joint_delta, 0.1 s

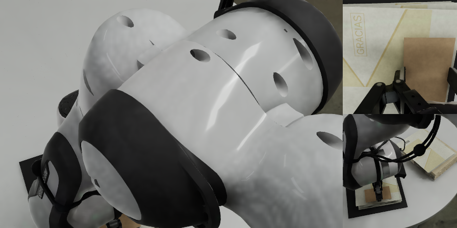R joints 31 42 0 -125 8 163 -76, 429 258 41, -9 -2 -100, -98 -18 9, 62. Camera 1 217 1032, 54 -9 -84, -17 -98 0

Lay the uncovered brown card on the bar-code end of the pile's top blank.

R505501497502505515512486
